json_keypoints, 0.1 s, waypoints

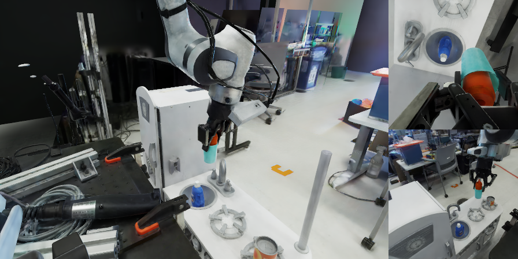R 563 99 318, -7 23 -97, -94 -34 -1, 48. Camera 222 -418 647, 44 80 -41, 88 -48 0
{"arm": {"points": [571.9, 70.9, 434.8, 595.3, 110.0, 318.7, 531.4, 87.2, 318.0]}}

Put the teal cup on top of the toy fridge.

{"arm": {"points": [582.1, 191.2, 534.6, 585.5, 223.9, 418.3, 558.7, 214.4, 418.3]}}
